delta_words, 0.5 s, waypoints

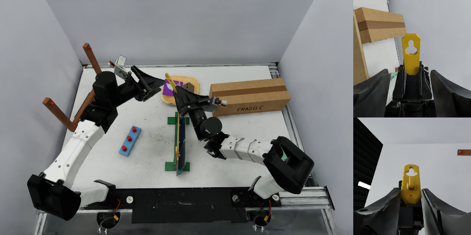R -5 627 483, -34 -29 90, -33 93 18, 26. L -77 600 490, 72 15 68, 36 -91 -18, 55. Camera 959, -2 86 51, 100 2 0

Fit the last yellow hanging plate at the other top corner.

R left 1 tipaway 0 close 26 L right 16 down 4 away 21 tipnear 1 cw 2 open 1
